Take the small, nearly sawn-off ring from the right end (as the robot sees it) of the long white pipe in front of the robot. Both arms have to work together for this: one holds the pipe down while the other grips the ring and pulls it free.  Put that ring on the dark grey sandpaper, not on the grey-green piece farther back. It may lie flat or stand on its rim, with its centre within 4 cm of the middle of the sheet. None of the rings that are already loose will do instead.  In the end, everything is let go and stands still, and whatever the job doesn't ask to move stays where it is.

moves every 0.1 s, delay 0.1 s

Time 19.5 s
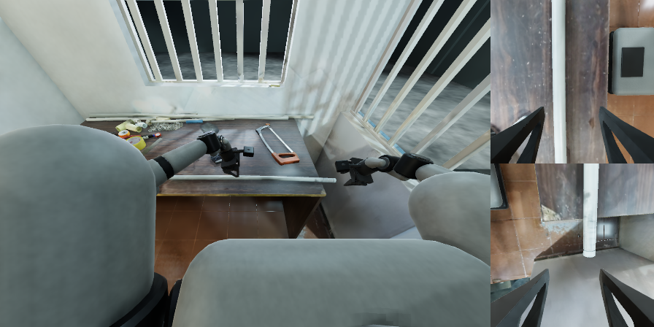C546 R609639359482595527507474596056e619560262 L491638371535594500499500400060e433568294

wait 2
R502508507 L501512506501500500493
R504517515501499500500 L502526512501500500493
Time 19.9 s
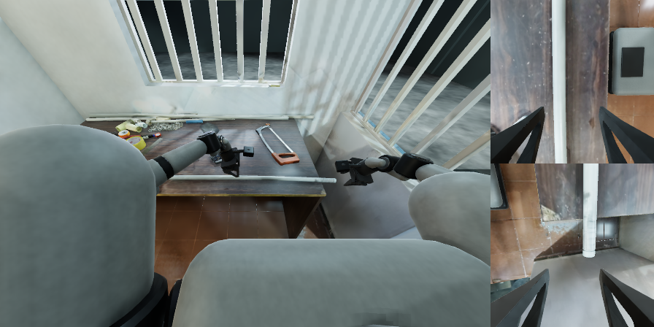C546 R610640360483595527507474596056e618562263 L491639372535594500499501400057e434569294

R500518516 L503528513
R496517517500499502492 L505526509500500500496
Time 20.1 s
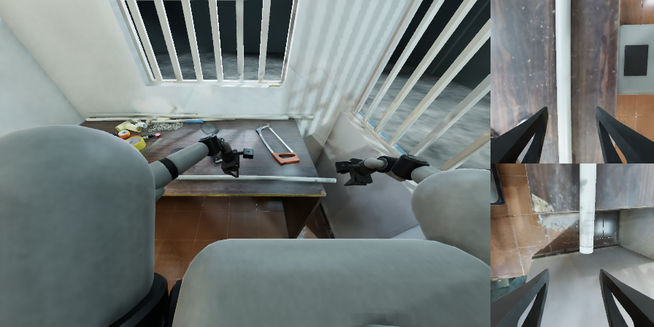C546 R611645363482595527507474596056e616566265 L491646374534594500499500400053e437571296

R499514518501499501492 L505521508501500500495
R498511515 L504517506
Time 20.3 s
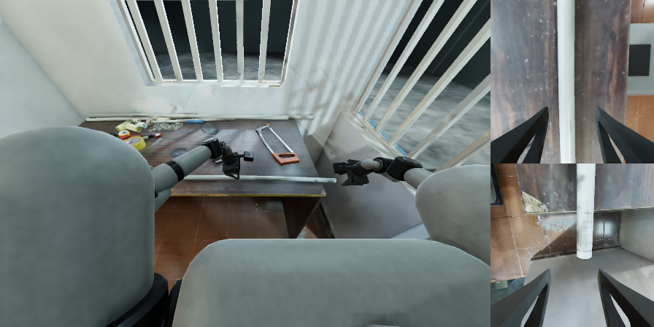C546 R613648366483595527507474596047e613570268 L491650376534594500499500400048e440573297

R495511510 L503515503
R497511508 L501513503
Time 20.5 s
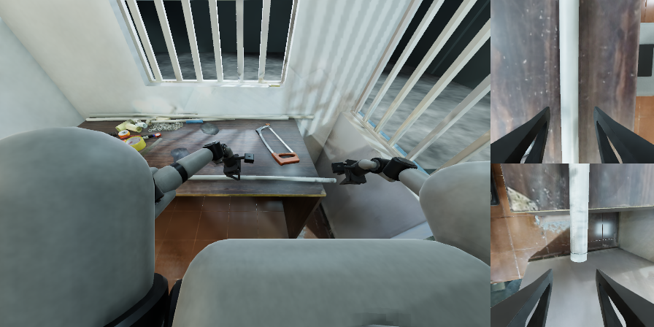C546 R613650368482594528506473596047e611573270 L492653376534594500499500400048e442574297

R497510507 L501512502
R496507505 L501509501
